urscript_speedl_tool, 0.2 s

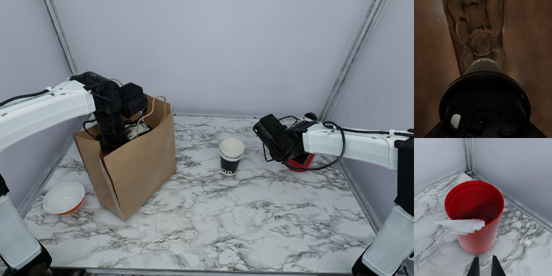R 328 500 548, 63 44 64, 72 -1 -70, 13. L -220 493 444, -2 100 8, 78 6 -62, 71. Camera 682, 3 66 75, 100 -4 0

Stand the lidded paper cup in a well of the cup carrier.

speedl(in_tool([0.000, 0.000, 0.000, 0.00, 0.00, 0.00]), a=5) # right
rq_move(221) # right
speedl(in_tool([-0.001, -0.006, 0.028, -0.02, 0.04, -0.02]), a=5) # left
rq_move(74) # left
